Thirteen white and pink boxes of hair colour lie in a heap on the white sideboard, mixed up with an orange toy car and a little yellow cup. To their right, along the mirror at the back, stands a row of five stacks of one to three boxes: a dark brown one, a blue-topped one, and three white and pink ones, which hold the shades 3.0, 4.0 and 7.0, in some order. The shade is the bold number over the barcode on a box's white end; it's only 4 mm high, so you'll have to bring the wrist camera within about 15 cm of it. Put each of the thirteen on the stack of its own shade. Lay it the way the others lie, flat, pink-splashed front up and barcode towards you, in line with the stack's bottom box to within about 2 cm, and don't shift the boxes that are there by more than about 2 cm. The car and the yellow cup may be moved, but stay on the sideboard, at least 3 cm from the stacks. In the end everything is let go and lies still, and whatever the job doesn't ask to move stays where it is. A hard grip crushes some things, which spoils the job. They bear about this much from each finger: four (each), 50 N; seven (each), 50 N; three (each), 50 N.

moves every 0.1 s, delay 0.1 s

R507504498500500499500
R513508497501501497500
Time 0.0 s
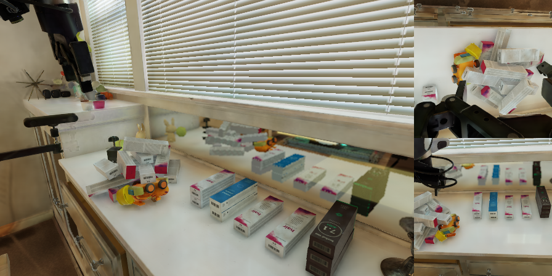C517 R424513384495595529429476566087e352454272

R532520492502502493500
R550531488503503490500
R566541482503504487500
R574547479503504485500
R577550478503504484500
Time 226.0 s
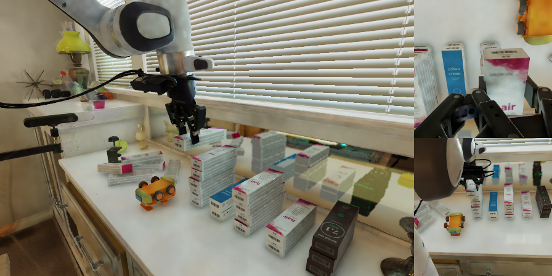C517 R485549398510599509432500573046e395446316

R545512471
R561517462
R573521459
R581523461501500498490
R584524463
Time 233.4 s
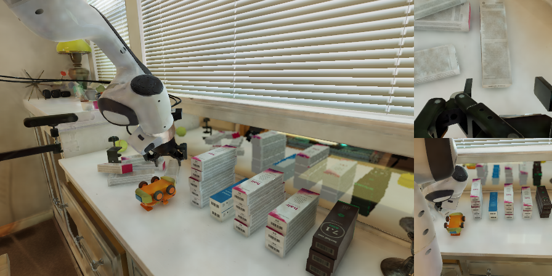C517 R462581437499581558600499503074e404455337

hold
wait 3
R499506505
R499512510
R499526520
R501540530
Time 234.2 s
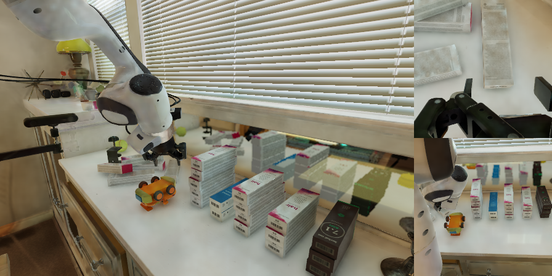C517 R461581437498581559600500502074e405456338

R504546535
R508547536
R510539531
R511531526
R511520519
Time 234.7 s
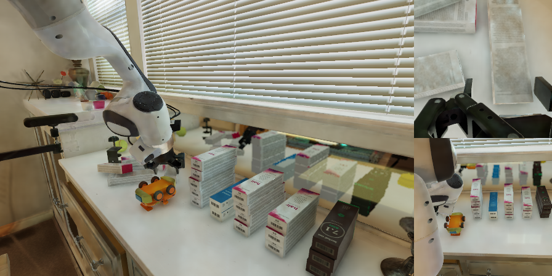C517 R459593444498582558600501502074e409462345

R510512514
R509508511
R508506509
R507506508501499498460
R507507508501499498460
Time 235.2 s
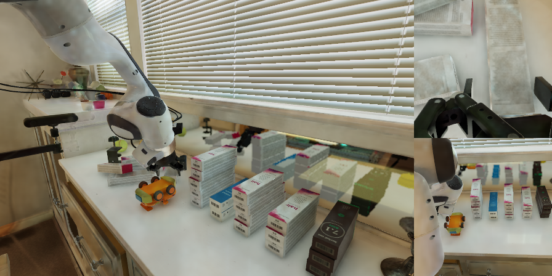C517 R460595447498581558600500502071e411465348

R506507506501499498460
R504506505500500499460
R503504503500500500460
R501503501500500500460
R501503499500500500460
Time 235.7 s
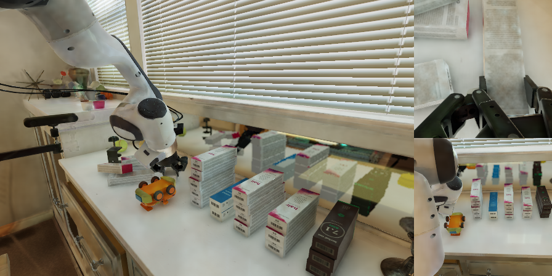C517 R461596449499581559600499503045e412466349

R500503499500500500460
R500503498
R500503498
R500503498
R500503498
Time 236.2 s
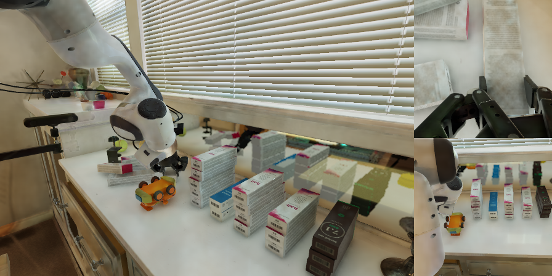C517 R462596449499581559600499503045e412466349

R500503498
R500503498
R500503498
R500503498
R500499498
R500495498
R500482498
R500470498
R502451492496499500490
R502433487494499500490
R498424478491499500490
R491422471489499501490
